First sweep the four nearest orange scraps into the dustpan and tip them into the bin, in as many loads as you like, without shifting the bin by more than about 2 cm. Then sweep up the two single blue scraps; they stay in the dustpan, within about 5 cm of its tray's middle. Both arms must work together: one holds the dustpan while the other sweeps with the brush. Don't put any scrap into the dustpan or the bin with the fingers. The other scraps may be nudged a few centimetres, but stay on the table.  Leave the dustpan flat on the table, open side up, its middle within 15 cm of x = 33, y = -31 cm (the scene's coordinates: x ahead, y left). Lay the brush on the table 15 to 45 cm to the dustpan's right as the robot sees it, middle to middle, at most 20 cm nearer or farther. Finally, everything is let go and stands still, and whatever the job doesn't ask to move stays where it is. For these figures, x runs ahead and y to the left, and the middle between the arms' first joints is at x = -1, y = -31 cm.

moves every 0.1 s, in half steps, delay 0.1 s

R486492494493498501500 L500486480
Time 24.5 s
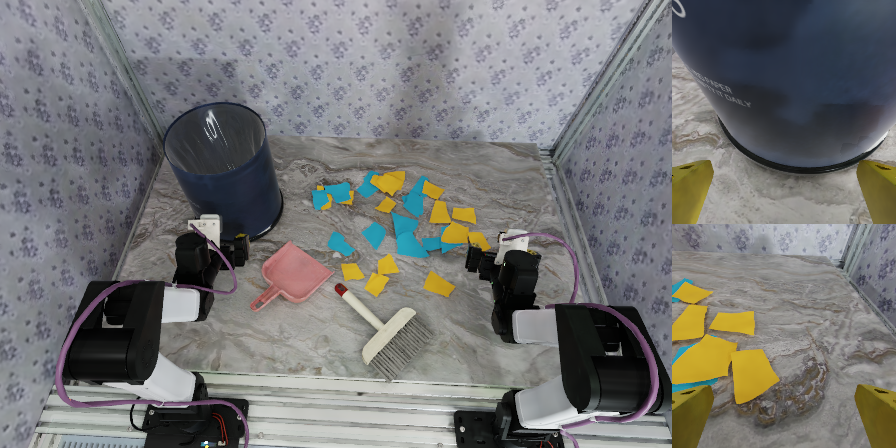C557 R594704363515543589599493487093 L427703377500545589600498500093

R473486487487496501500 L502472462
R459474481482494501500 L507454439497506503500
R453458484480494503500 L512440432496512504500
R461462483477498503500 L516452431490514504500
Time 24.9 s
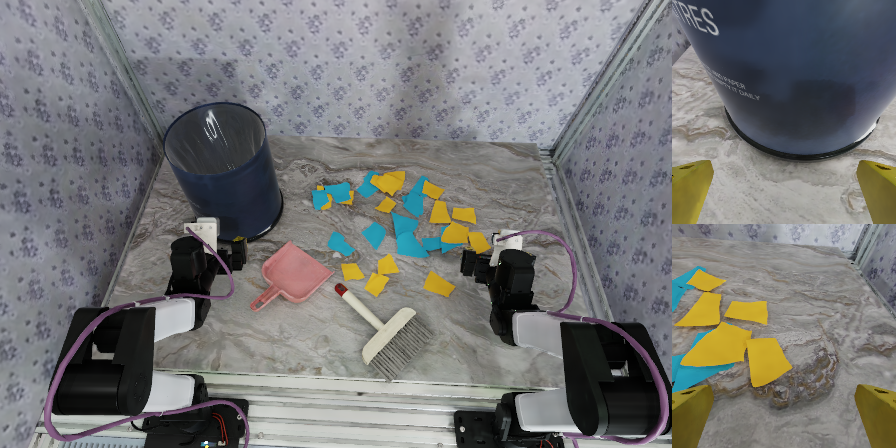C557 R589703361510549587599493492093 L427697372500543590600499500093

R455470471467498504500 L527478434477526506500
R447476460458498503500 L537500435466536508500
R459482462465500501500 L534508452469534508500
R458478457462500501500 L534486461473536510500
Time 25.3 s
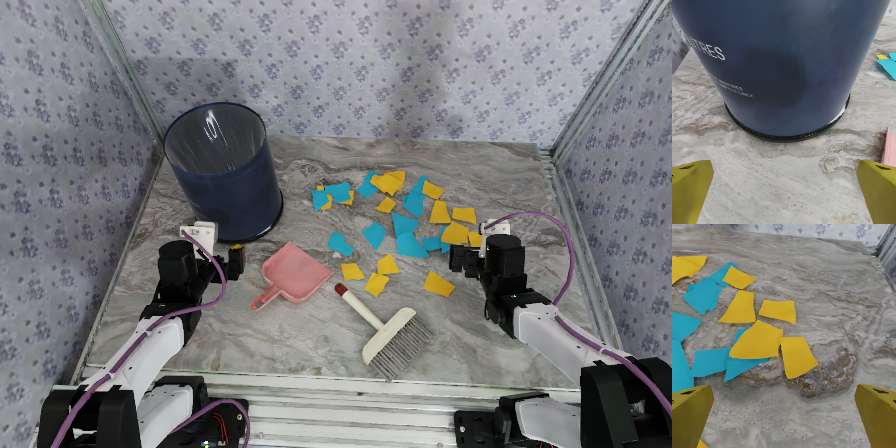C557 R580695360504559581600494500093 L431691363508549587600501490093

R459480450459502501500 L537474461476538510500
R463478457466502500500 L533468468483534508500
R461468457466500500500 L534464463483536508500
R459470450462500498500 L537468458480540508500
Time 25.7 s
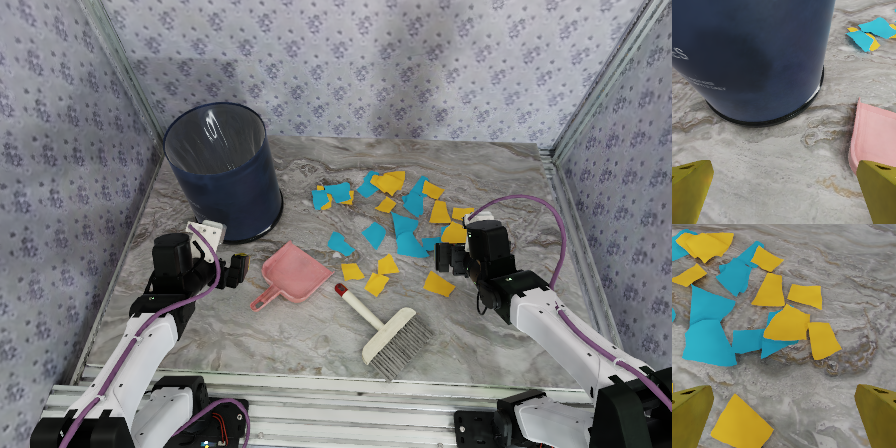C557 R571691356499571570600496505093 L435688359518559578597504475093

R465472459467502498500 L533470462482536507500
R459474456465500498500 L536464459483538506500
R459484447458500497500 L538464454482540507500
R466486455463500497500 L534466461483536506500
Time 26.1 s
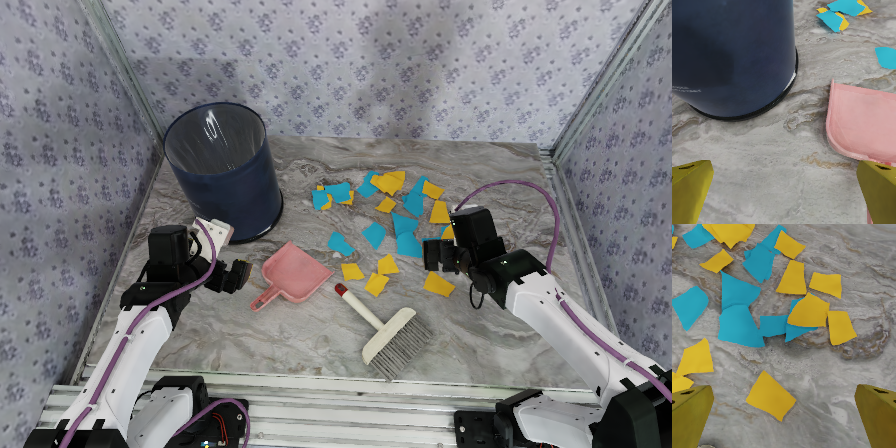C557 R562684353496580560600498509093 L439685355526568569592504461093

R459478453462498498500 L537466458483538506500
R455478446458498500500 L541470451477542506500
R459480450460498500500 L538476456479536504500
R456478447460496500500 L543472452479540504500
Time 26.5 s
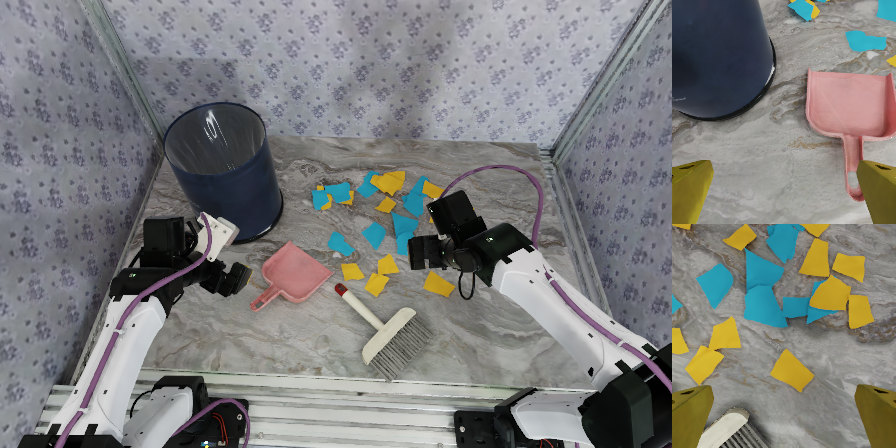C557 R553679350494588547599500513093 L442680351532574559585505448093

R464482443459498498500 L541476451479538504500
R461480446462496498500 L540474452479538504500
R466482449465498498500 L537474455482534504500
R478486452466498497500 L533478456483530503500
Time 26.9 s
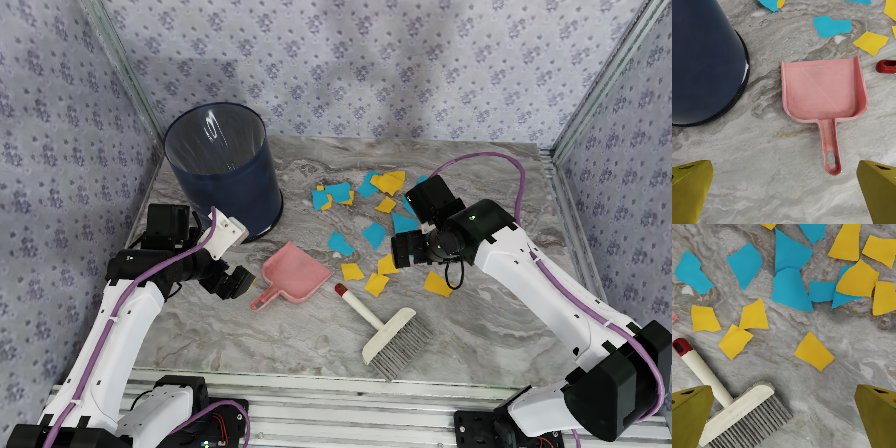C557 R545674346490593535598504517093 L447677347537580547576503435093

R485488456469500497500 L530480459484528501500
R488492459475500497500 L526482463486524500500
R490494462477500497500 L524484468487522499500
R497496466482500496500 L521486473490516496500
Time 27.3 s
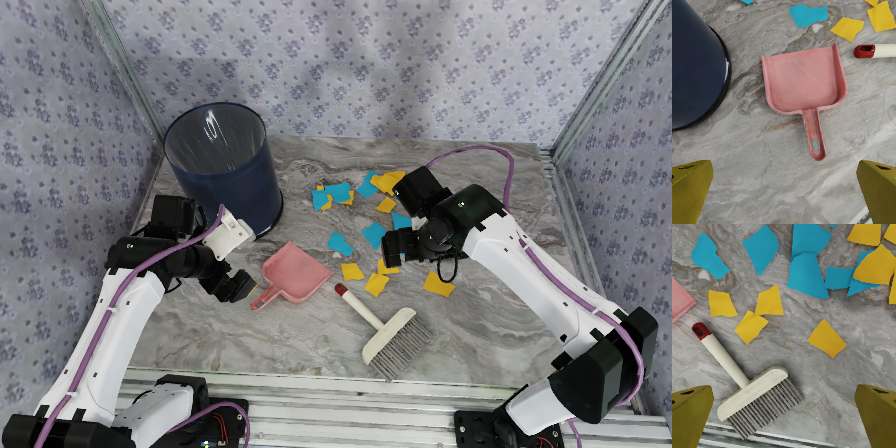C557 R540672344489596526598507519093 L450675344538584538569501428093

R497494472483500497500 L520484475493516496500
R497494475484500496500 L521482476493516496500
R492492474483500497500 L523480478493516496500
R490492473483500497500 L523480478493516496500
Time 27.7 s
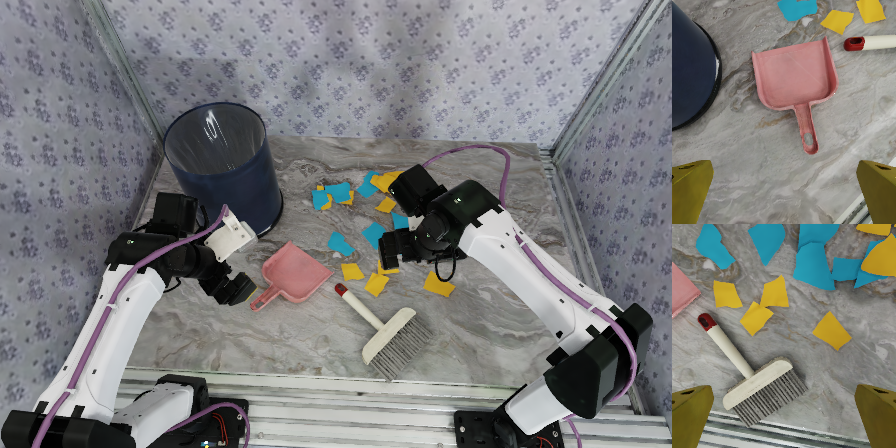C557 R539671343488597522598508519093 L451675342539586534566500425093

R497494475484500496500 L520484477493514496500
R502498476487502496500 L517484480494512494500
R506500477489502494500 L516486485496510493500
R506500480490502496500 L516486485496510493500
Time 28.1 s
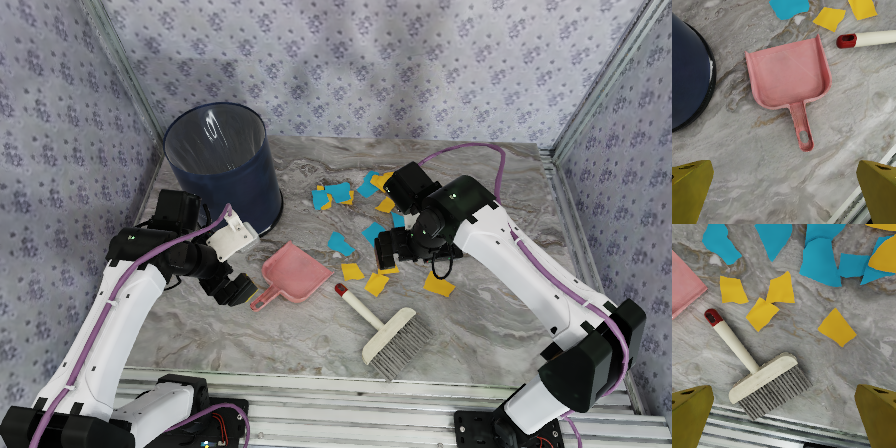C557 R537670342488597519598508520093 L452674341539587531564499423093

R506500480490502496500 L516486487497508494500
R506500483490502496500 L516486487497508494500
R506500483490502496500 L514486489499508493500
R506498483490502496500 L514486489499508493500
R506498483490502496500 L514486489497506494500
R507498484492502494500 L513486487497506494500
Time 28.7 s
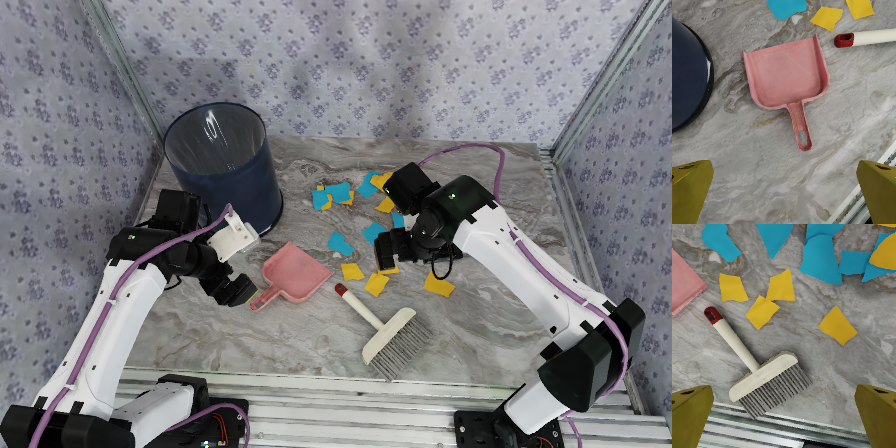C557 R537670341488598518598509520093 L452674341539587530563498423093

R507500484492502494500 L513486487497506494500
R507500484492502494500 L513486487497506494500
R507500484493502496500 L513486487497506494500
R507500484493502496500 L514486489497506494500
R507500484492502494500 L513488490499506493500
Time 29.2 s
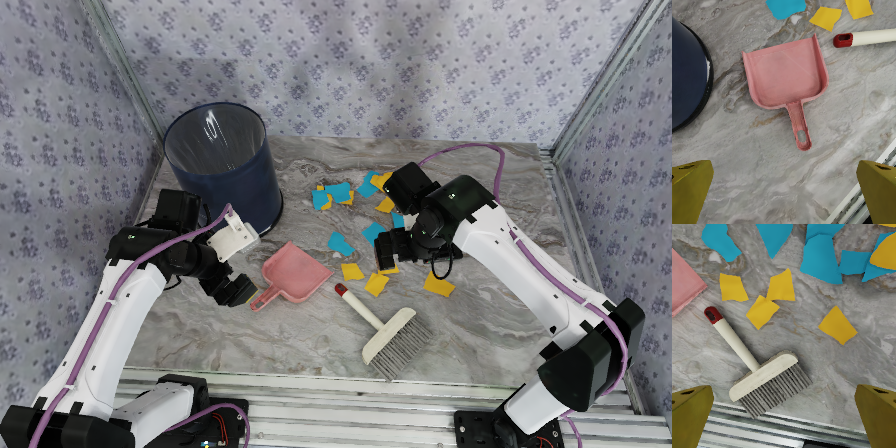C557 R537670341488598518598509520093 L452674341540587530563498422093

R507500484492502494500 L509492492499506496500
R507498484493502496500 L507496493
R507498484493502496500 L506496494
R507500484492502494500 L504496496
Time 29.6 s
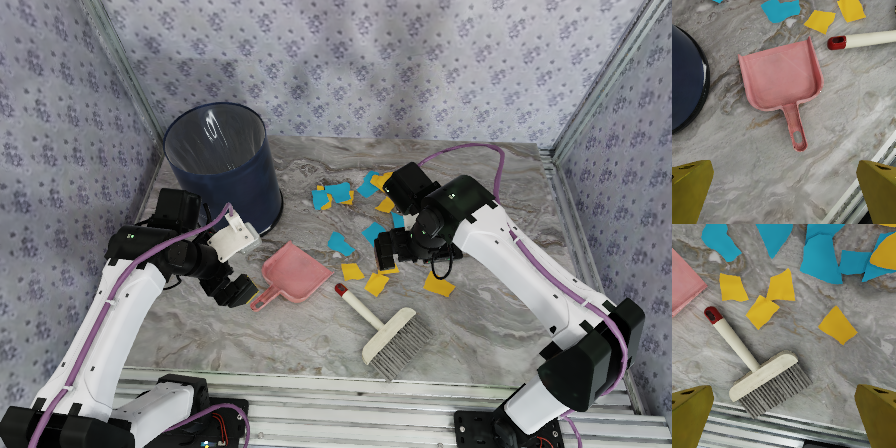C557 R537670341488598518598509520093 L453673340541587529562497422093

R507498484493502496500 L504496496
R507498484493502496500 L504496496
R507498484493502496500 L504496496
R507498484493502496500 L504494496
R507498484493502496500 L504496496
R506498486493502496500 L504496499
R503500489494500497500
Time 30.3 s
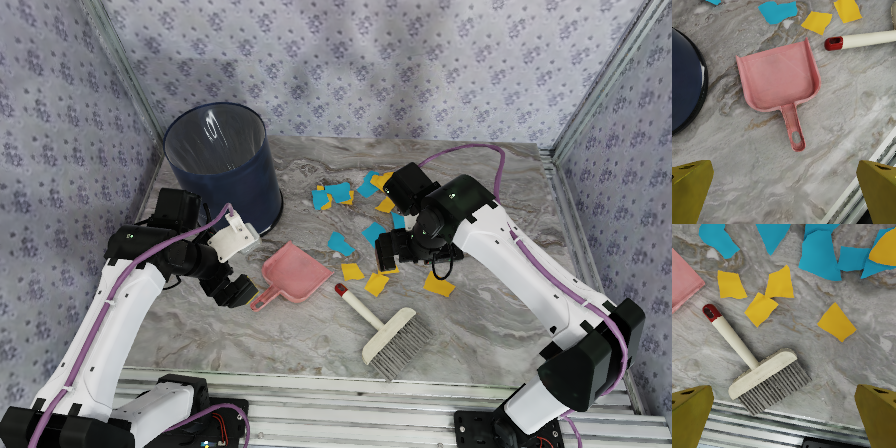C557 R538670341489598517598508519093 L453672340542586528561496421093

R501502493
R501502496
R500502497
hold
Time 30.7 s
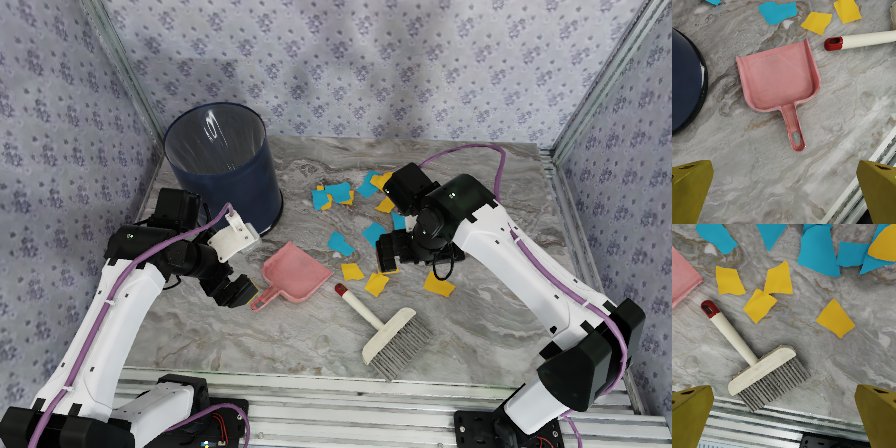C557 R538669340489598516598508519093 L453672340542586528561496421093

hold
hold
hold
hold
hold
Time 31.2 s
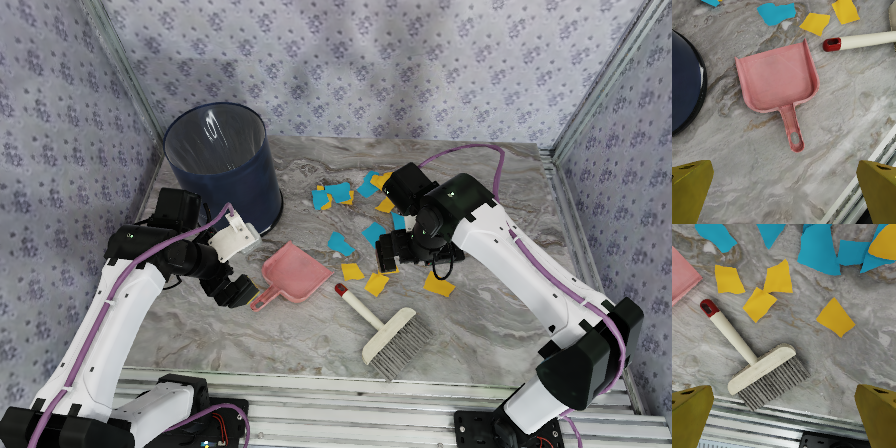C557 R538670340490598515598507519093 L454672339542586528561496421093

hold
R494512494496494499462 L500508500504496496462
R489522491493488496462 L501518499507494493462
R477540483487476493482 L504532499513490487481
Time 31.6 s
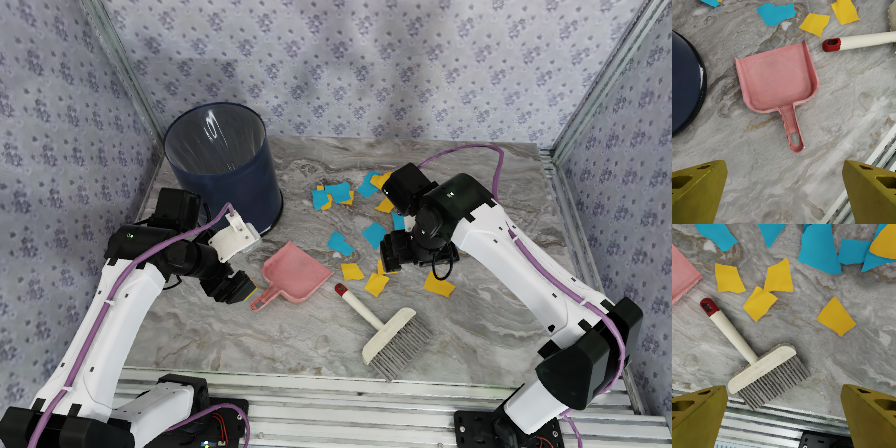C557 R537670339490598514598507519065 L454672339543586528561496420065

R472554477483468491500 L504544499517486483500
R469566472482460490500 L506548506523482478500
R469574469477456489500 L508548514528478475500
R466576469477454489500 L508546520531476472500
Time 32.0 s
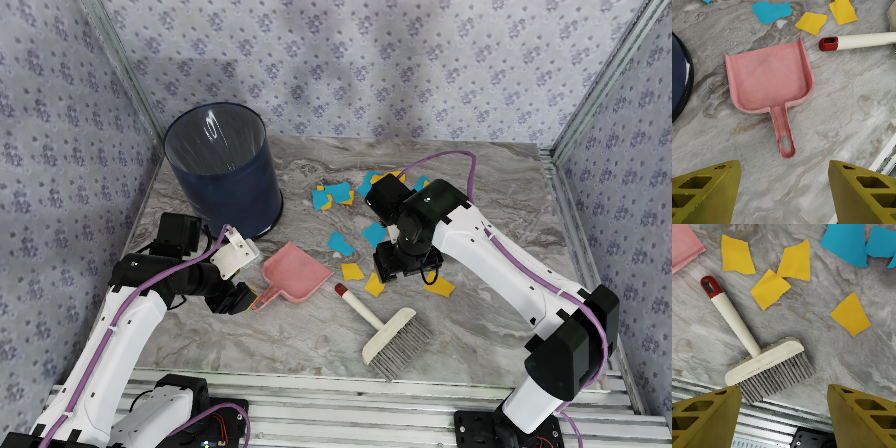C557 R533676337493600505595505532056 L455680335547582533563495423056

R462576473479452490500 L507544527534474472500
R465574473480454491500 L507536530534476472500
R468566476483458494500 L505528531533476473500
R476556481486464494500 L504516533531480478500
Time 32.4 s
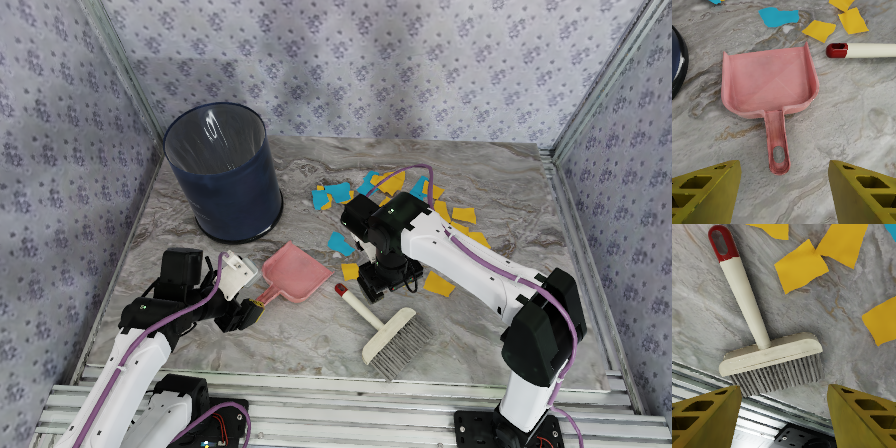C557 R526686333500600493586504551056 L456690334552572545570495428056

R482548484487470496500 L504508530528482480500
R486542486489474497500 L503502528526486483500
R487538490490478499500 L501502524520488486500
R489532491493480499500 L501502521518490487500
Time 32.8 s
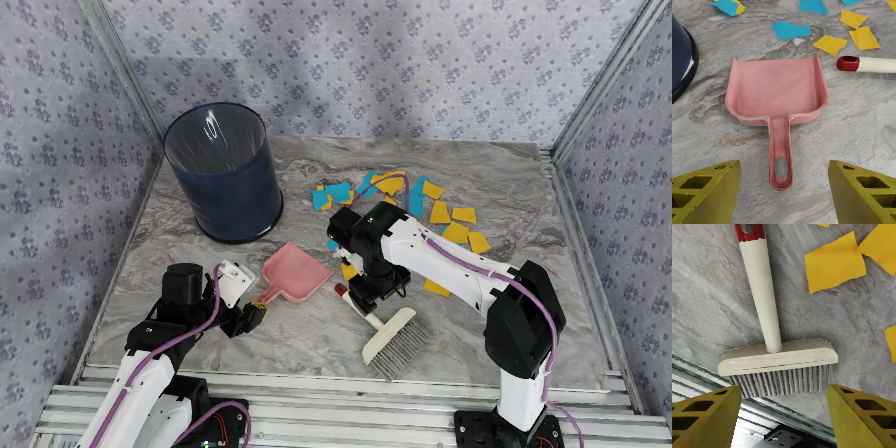C557 R523692331504599486579505562056 L456694335554564555574495433056

R490528493494482500500 L500502517516490490500
R490526493494484500500 L500504514516492490500
R490526493494484500500 L500502514517492492500
R492528491493484499500 L501506513514492492500
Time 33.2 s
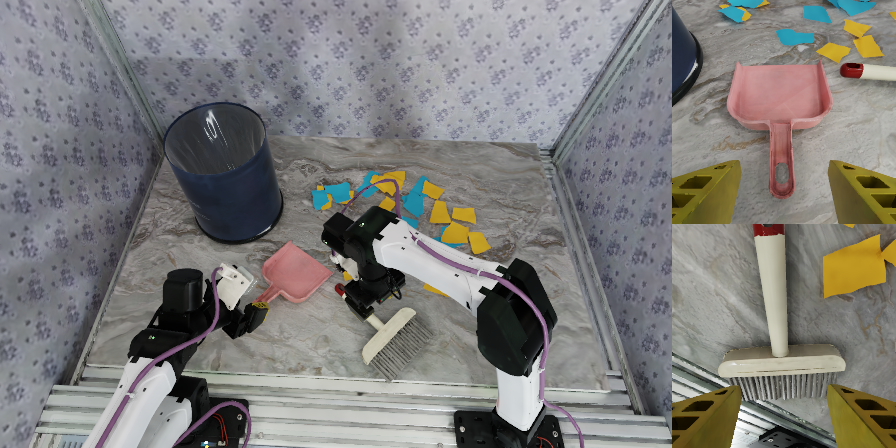C557 R521695330506599484574506567056 L456695336555560559576494435056

R492524494494488500500 L501502513513492493500
R494518497497490500500 L499498513513492496500
R497512500499492501500 L496496516513492496500
R499510501499494501500 L493498516511492497500
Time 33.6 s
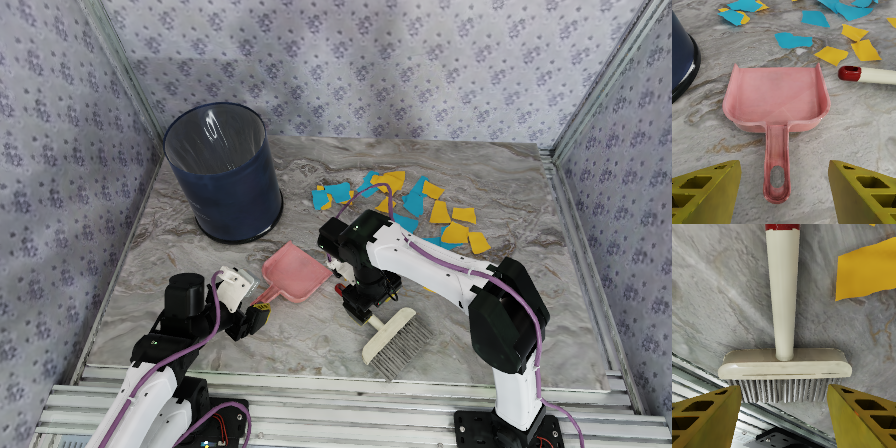C557 R521697329508598482572507569056 L457696336556557560576494435056

R499510501 L491502514510492499500
R499510501 L493500513508492500500
R499510501 L493502513508494500500
R499510501 L491502511508494500500
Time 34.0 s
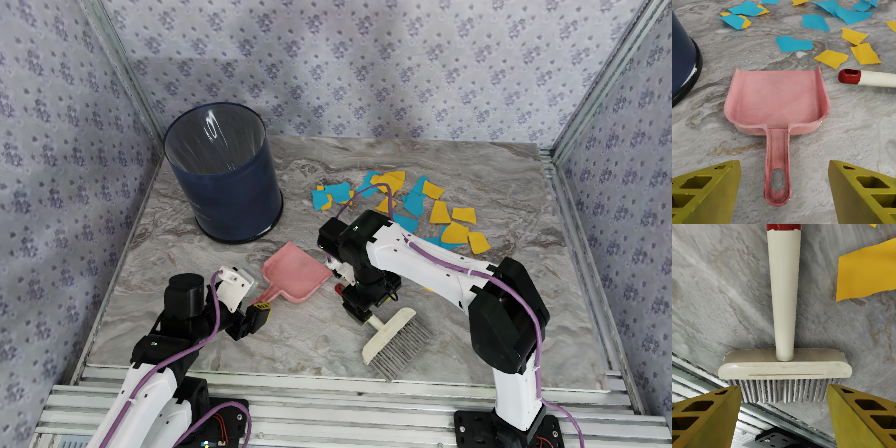C557 R520697329508598482572507570056 L457696336556556561576494435056

R500510500 L490500513508492500500
R500508500 L491498514510492499500
R503506497 L491500511508492500500
R503506497 L490500513508492500500
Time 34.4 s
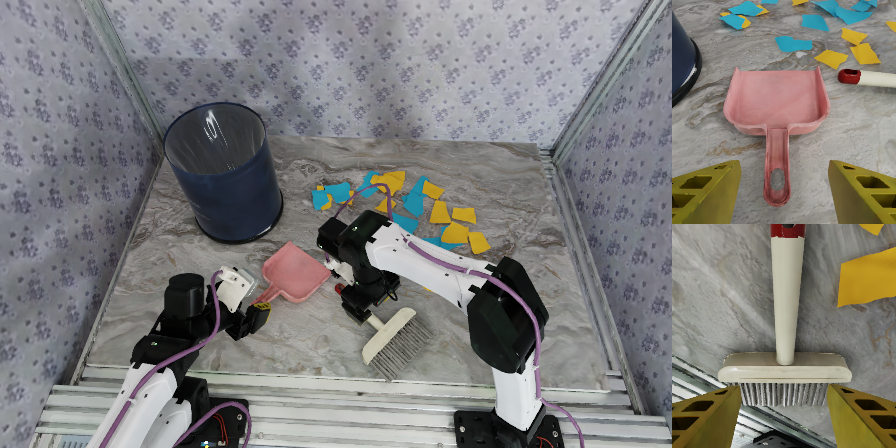C557 R520698329507598483570507571056 L457696336556556561576494435056

R504506496 L490502513508492500500
R504506496 L491502511508494500500
R504504496 L491502511508494500500
R504504496 L490502513508492500500
R504506496 L491502511508492500500
R506504497 L491500511508492500500
R506506497 L490502513508494500500
R504506496 L490502513508492500500
R504504496 L491502511508494500500
R504504496 L493500513510494499500
R506506497 L491502511508494500500
R506504497 L491502511508494500500
R504504496 L491500511508494500500
R504504496 L491500511508494500500
R506526497 L497514517508494500500
R507548496 L501528521508494500500
R509570494 L504542527510494499500
R510574496 L503544531508492500500
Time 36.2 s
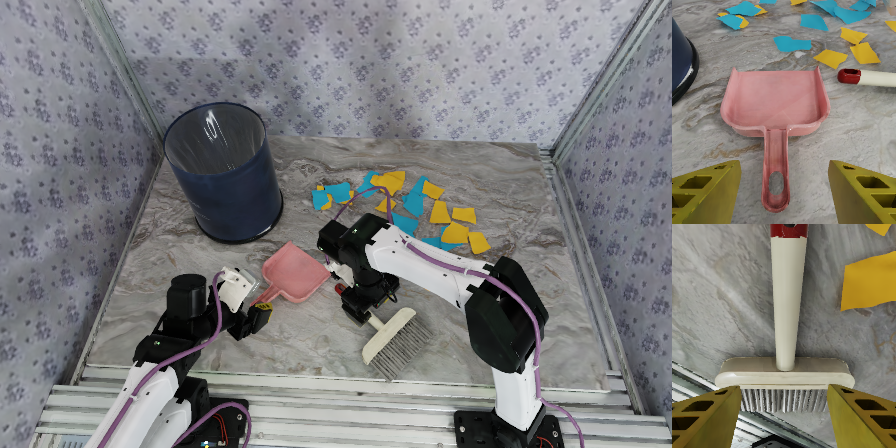C557 R520701329508598482570507571056 L458698336557556560575493434056

R503556500 L498524533514488500500
R503544500 L498510538520488500500
R503538500 L497508540520488500500
R507534496 L494506537517488500500
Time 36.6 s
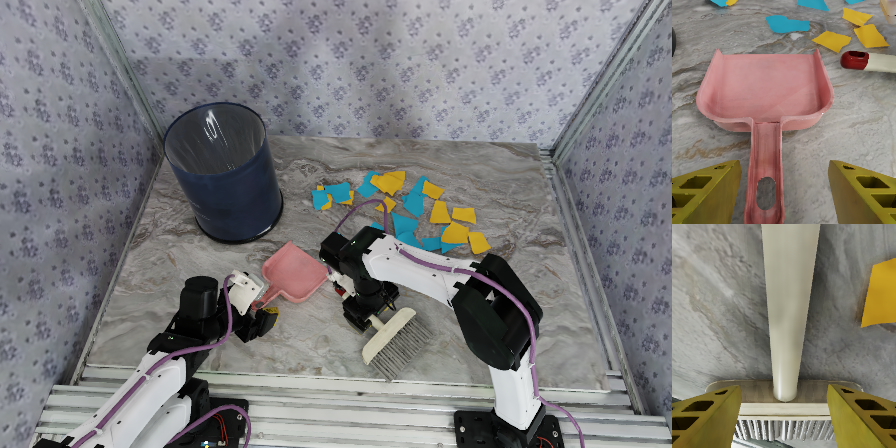C557 R521710328508598482570507571056 L460705337558558557574491433056

R510530493 L494508534516488502500
R510526493 L494506528516488502500
R513524490 L494502528517488500500
R511518492 L491502525514488500500
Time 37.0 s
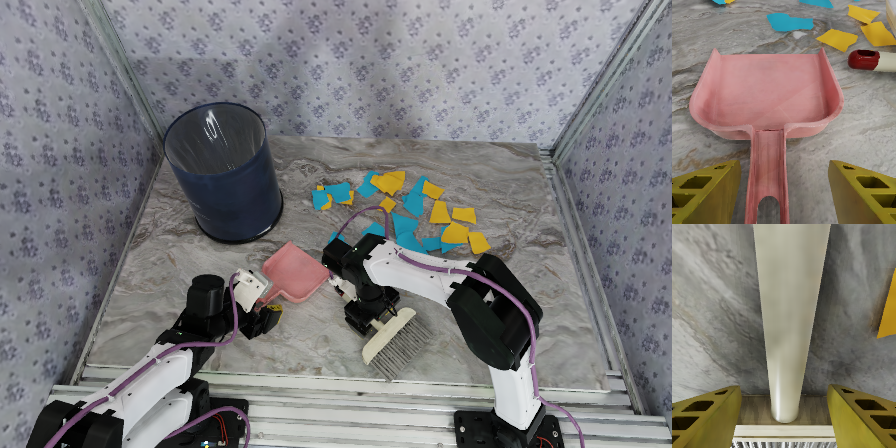C557 R522714328508598482570507571056 L462708340558558558574492433056

R513512490 L490504524514488500500
R514508489 L493504524514488500500
R517504486 L493508521513488501500
R514500489 L491502520513488501500
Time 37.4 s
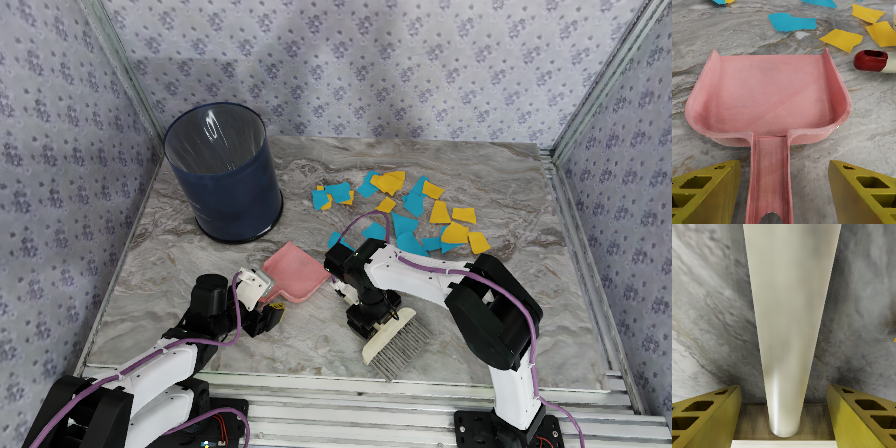C557 R523716327508598482570507571056 L462710341558557558574492434056

R514500489 L487496518514488500500
R514500489 L486494517514488500500
R514500489 L484496513511488500500
R514500489 L484498510508488500500
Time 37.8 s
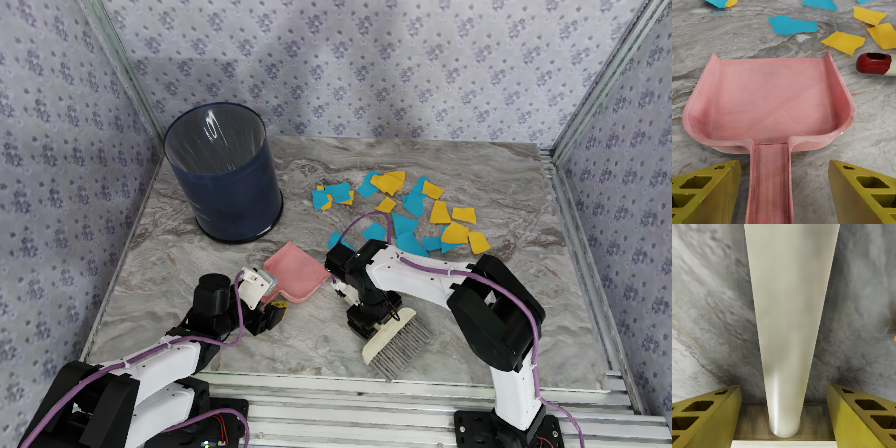C557 R523716327507598482570507571056 L463710343558556559574493433056

R514500489 L483500508507488501500
R514500489 L483500508507488501500
R514500489 L483500508507488501500
R514500489 L483500508507488501500
R514500489 L483500508507488501500
R514498489 L486498508508490500500
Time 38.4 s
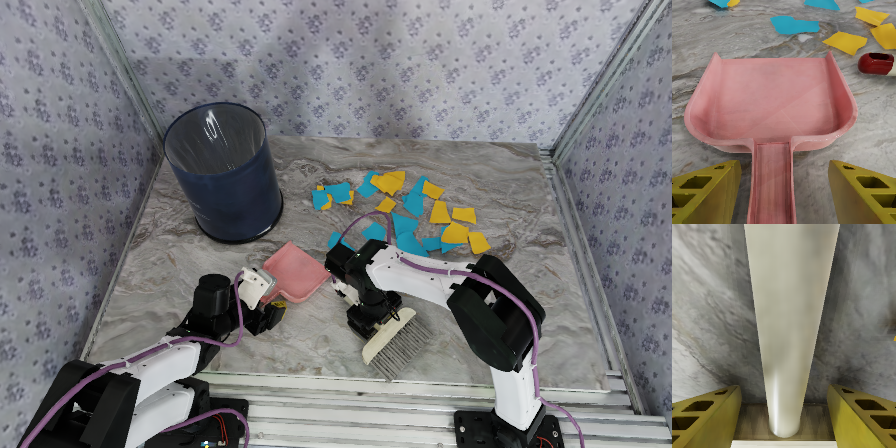C557 R523716327507598482570507571056 L463711343557556560575493434056

R514500489 L491494508508492500500
R514500489 L496492507507496501500
R514500489 L496492507506498500500
R514500489 L497492506
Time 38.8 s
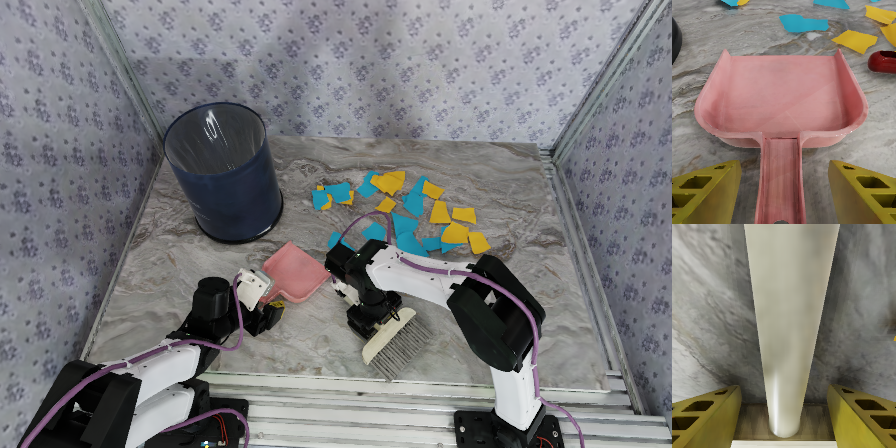C557 R523716327507598482570507571056 L461711343555555563577495437056

R514500489 L499492504
R514500489 L501492504
R514500489 L501492504
R514500489 L501492504
R514500489 L501492504
R514500489 L500494503
R514500489 L499494504
R514500489 L499494504
R514500489 L500494503
R514500489 L501494501
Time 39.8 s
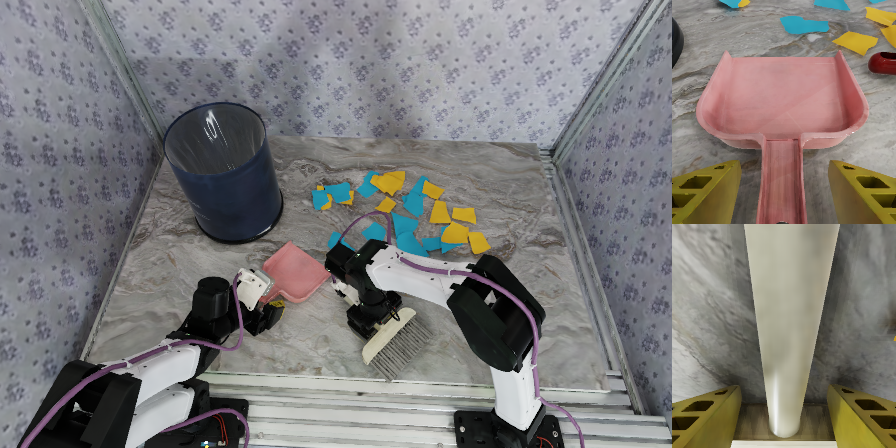C557 R523716327507598482570507571056 L461711343555555563577495437056

R514500489 L500494503
R514500489499500499460 L500496503503500500460
R514500489499500499460 L500496503503500500460
R514498492499500499464 L500494503503500500464
R514498492500500497477 L499494504503500500475
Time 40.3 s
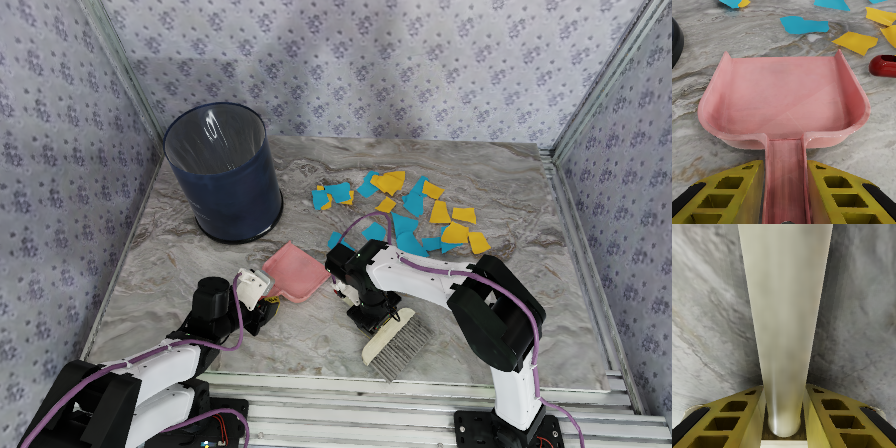C557 R523716326507598482570508571023 L461711343555555563577495437025

R514498492500500497477 L499496504503500500475
R514498492500500497477 L500494503503500500475
R514498492 L500494503
R514498492 L500496503
R513498493 L499496504
R514498492 L500494503
R513498493 L500496503
R513498493 L500496503
R514498492 L499496504
R514498492 L499494504
R514498492 L499496504
R514498492 L500496503
R513498493 L500496503
R513498493 L500496503
R513498493 L500494503
R513498493 L500496503
R513498493 L499496504
R513500493 L499496504
R513498493 L500494503
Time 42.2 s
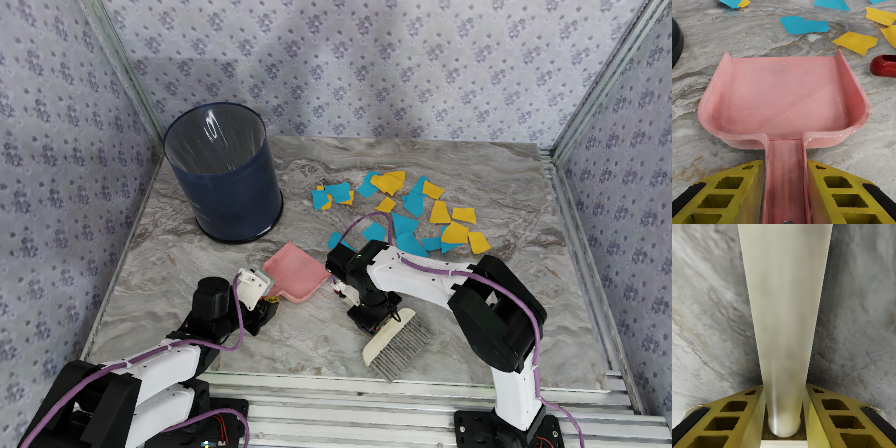C557 R523716326507598482570508571023 L461711343555555563577495437025

R510498493 L500496503
R507498496 L500496503
R507500496 L500494503
R507498496 L500494503
R507498496 L500496503
R507498496 L500496503
R507498496 L500496503
R507498496 L500496503
R507474496 L499490501
R506450497 L499484501
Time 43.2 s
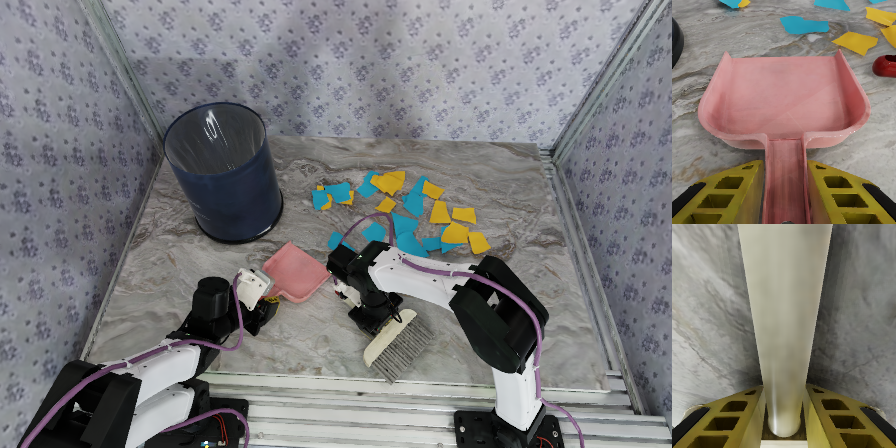C557 R524716325507598482570508571023 L461711343555555563577495437025

R504422501507496507490 L499476499503498500490
R500396508517492517490 L500474497
R494390520528488531490 L500474497497496500490
R497404523532484536490 L500474497496496501490
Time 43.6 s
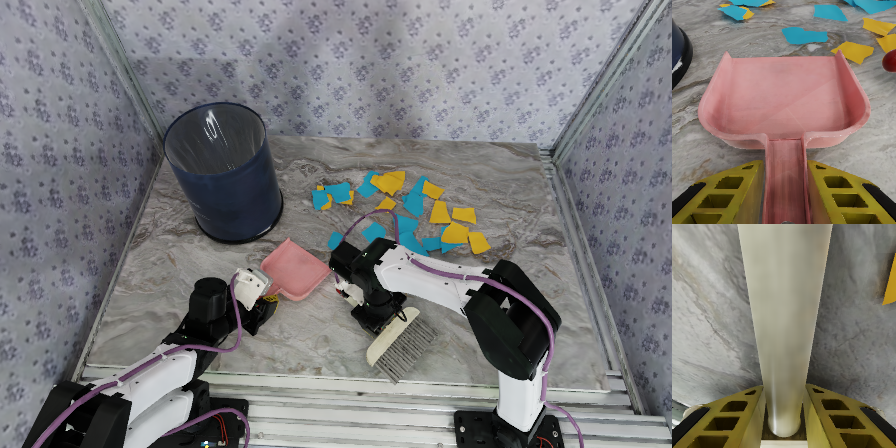C557 R524709325504599485568509573023 L461708343555553565578497437025

R501430521532482536490 L503468500
R496446530532480538490 L503462500
R487448541535480544490 L500464500496506501490
R478442547539478548490 L497466500496516501490
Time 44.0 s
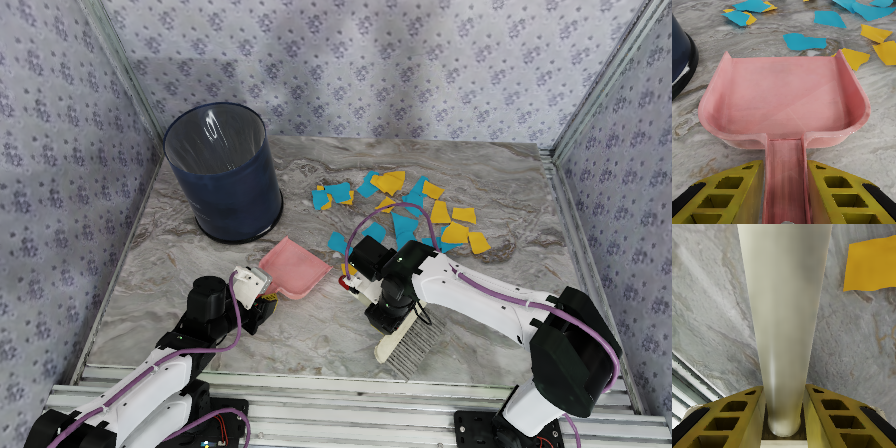C557 R528700324490599497560509580023 L461704342554553565579496438025

R471438545538476553490 L496476501494530503490
R466434548538476555490 L500480500496542501490
R464434549538476558490 L511484497497552500490
R463434548538474558490 L520484494499558499490
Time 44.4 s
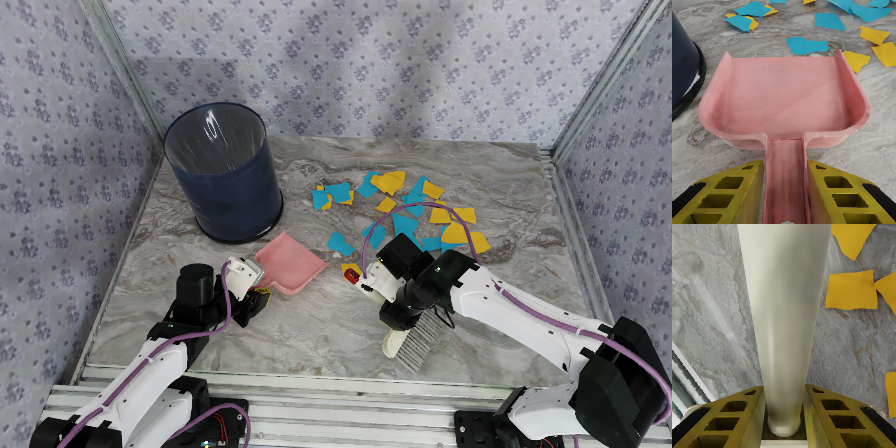C557 R530696326472596507551509586023 L458701345557556560575496434025

R462430546538474561490 L521482493500560497490
R459426546539472562490 L523474497504562496490
R459424546538472564490 L524476499504560496490
R460422545539470565490 L524480496501560496490
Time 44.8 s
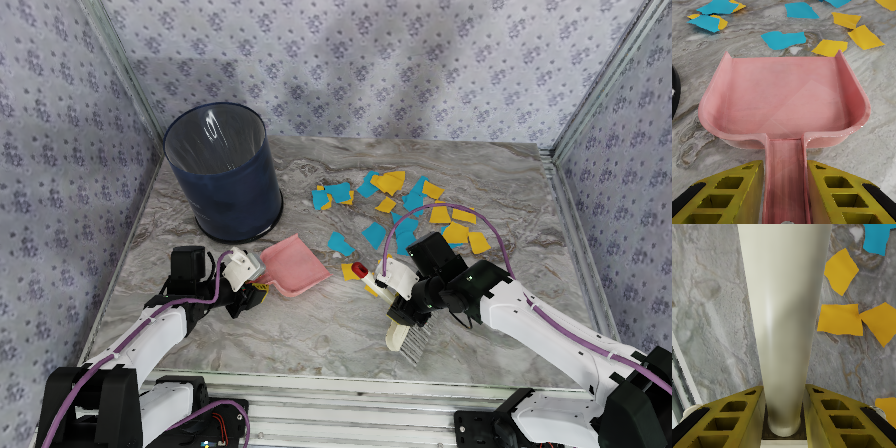C557 R531693329451586512541510591023 L458701347567559545558496419025

R460422545538470567490 L524482493499558493490
R463422542539470568490 L524480493496556493490
R463424542538470570490 L527482490494556491490
R464426541539468571490 L528482489494554491490
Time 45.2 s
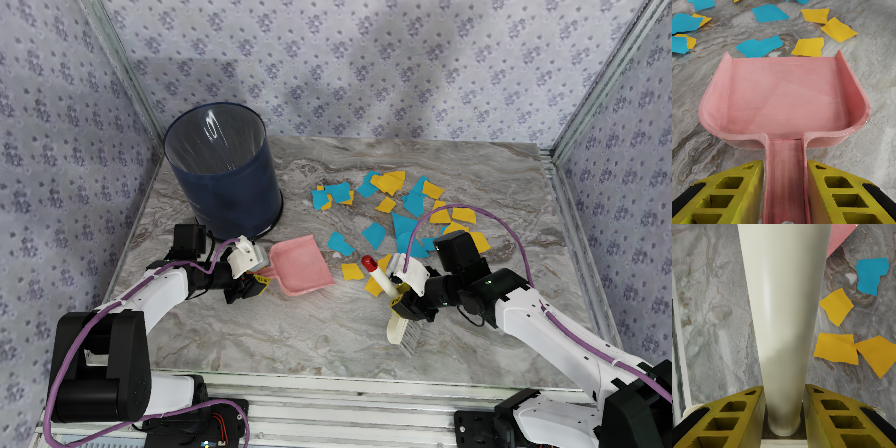C557 R531693332431571513531513594023 L460700351574561528536498407025

R466432537538470564490 L528484483493546493490
R469442534535474555490 L528486478489538494490
R472450528532478544490 L526486472487528493490
R476454527529482533490 L524490470486522494490
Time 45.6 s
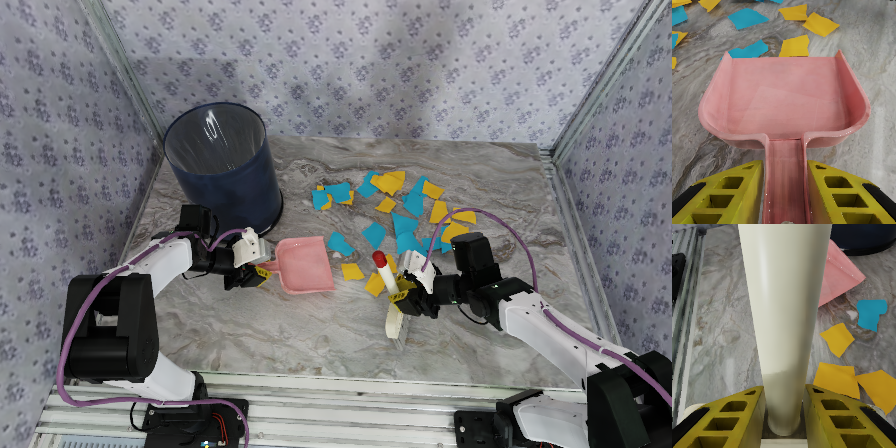C557 R530693335416552511521513597023 L462700354576563515519501402025

R480456525527486524490 L521492470486514497490
R484464524524490519490 L519494473486510500490
R487470521520492517490 L516496476486506500490
R490470518518494516490 L510494482487504499490
